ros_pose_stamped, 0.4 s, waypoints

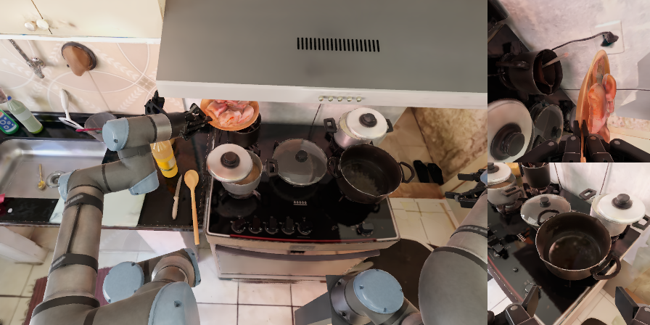R 281 -602 334, 50 50 -70, 70 -71 0, 88. L 468 151 389, 61 -64 -47, 27 -39 88, 5. Camera -138 37 1062, 55 -1 -83, 2 -100 2
right_pose: {position: {x: 0.2807, y: -0.6023, z: 0.3343}, orientation: {x: -0.853, y: -0.351, z: -0.356, w: 0.147}}
right_gripper: {position: 0.0876}
left_pose: {position: {x: 0.4680, y: 0.1511, z: 0.3891}, orientation: {x: 0.806, y: 0.292, z: 0.210, w: 0.470}}
left_gripper: {position: 0.0047}

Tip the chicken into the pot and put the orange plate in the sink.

right_pose: {position: {x: 0.2807, y: -0.6024, z: 0.3343}, orientation: {x: -0.853, y: -0.352, z: -0.356, w: 0.147}}
left_pose: {position: {x: 0.4367, y: 0.1116, z: 0.3965}, orientation: {x: 0.795, y: 0.287, z: 0.210, w: 0.492}}
left_gripper: {position: 0.0000}
